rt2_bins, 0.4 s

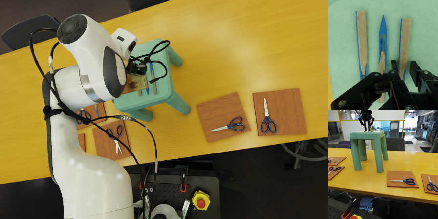R 645 57 344, 0 0 -100, -21 98 0, 20. Camera 452 -196 965, 11 22 -97, 3 -98 -22

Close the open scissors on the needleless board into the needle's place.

0 114 140 158 127 128 128 63
